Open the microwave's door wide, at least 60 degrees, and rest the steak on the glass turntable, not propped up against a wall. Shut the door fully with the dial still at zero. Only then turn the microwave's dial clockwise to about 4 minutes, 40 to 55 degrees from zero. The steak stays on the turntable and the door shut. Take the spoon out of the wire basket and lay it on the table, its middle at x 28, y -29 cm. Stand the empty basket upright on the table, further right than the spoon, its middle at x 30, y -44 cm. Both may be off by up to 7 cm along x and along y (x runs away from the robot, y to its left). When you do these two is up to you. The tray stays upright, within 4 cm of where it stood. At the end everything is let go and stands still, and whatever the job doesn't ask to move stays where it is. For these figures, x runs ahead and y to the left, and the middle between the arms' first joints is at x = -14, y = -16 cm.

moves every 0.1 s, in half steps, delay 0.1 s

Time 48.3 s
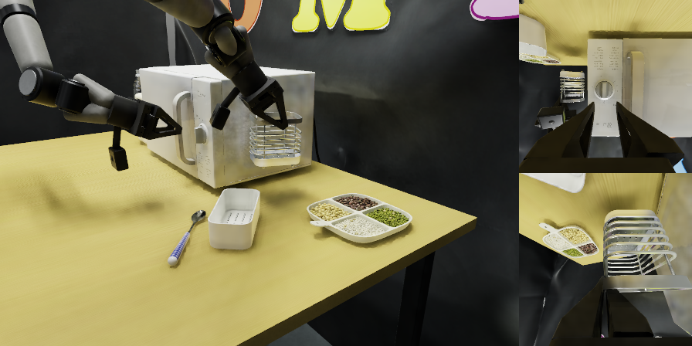C519 R515540436558580515477498597002e453469350 L459543445575540553442501582034e369464456

R502496494
R501500496
R501500496
R501500496
R501500496
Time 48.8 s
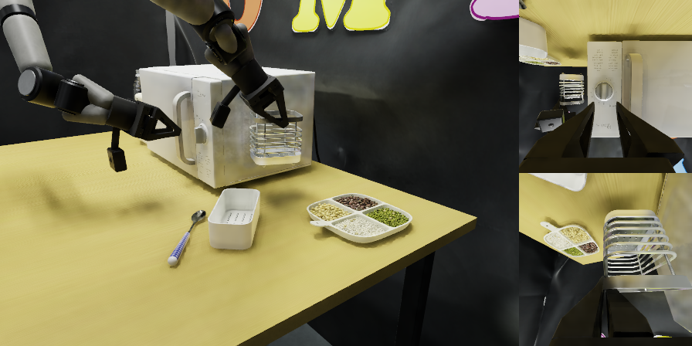C519 R515539436558580515477499597002e453468350 L459544445575541553442501581034e369464456

hold
hold
hold
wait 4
R494500471 L514514508507500497500
R489498440 L530526517511500495500
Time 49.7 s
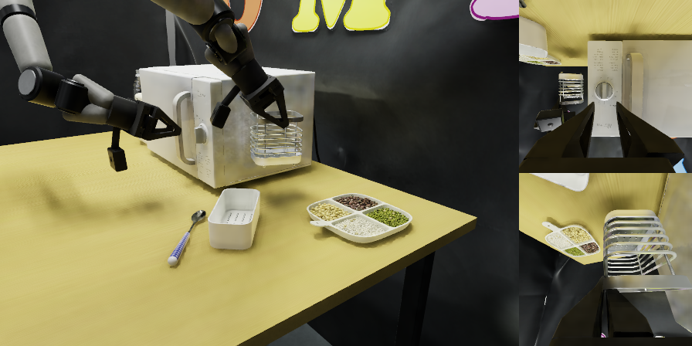C519 R514539435558580515477499597002e453468349 L459544445575540553442500582034e369465456

R495498420 L539536521513498495500
R508496447 L526520509507500497500
R505494452 L516508502
R491496447 L515500506
R484496437 L520502510
